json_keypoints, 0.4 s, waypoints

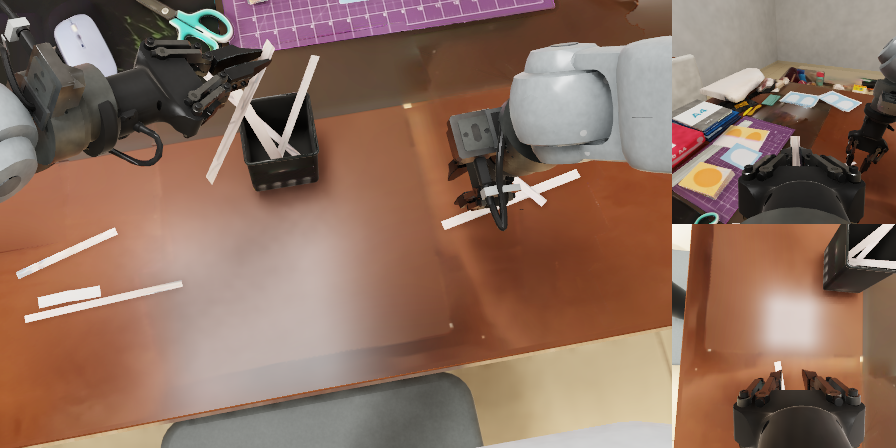R 426 -209 101, 11 15 -98, 99 7 12, 30. L 515 -7 321, 39 -80 -46, -90 -44 0, 12. Camera 113 -11 1061, 29 -5 -95, -17 -99 0
{"right": {"points": [413.2, -228.0, 218.9, 401.5, -211.2, 98.0, 451.0, -207.8, 104.0]}, "left": {"points": [468.6, 89.2, 376.4, 500.9, -13.7, 321.3, 529.6, 0.3, 321.4]}}

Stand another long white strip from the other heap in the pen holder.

{"right": {"points": [415.7, -228.9, 185.9, 393.7, -229.5, 65.3, 443.2, -220.3, 66.8]}, "left": {"points": [495.9, 76.5, 374.0, 551.1, -24.9, 339.8, 567.3, -13.3, 337.5]}}
